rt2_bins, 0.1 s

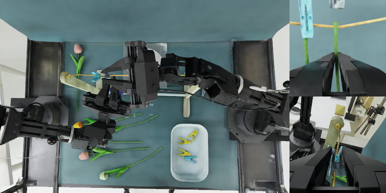R 105 88 498, 0 97 -26, 96 7 27, 12. L 116 100 382, 89 -22 41, -23 -97 -3, 2. Camera 7 -20 975, 10 4 -99, 1 -100 -3

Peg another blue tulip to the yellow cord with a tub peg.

0 128 128 125 128 128 128 219 128 128 128 128 128 128 255
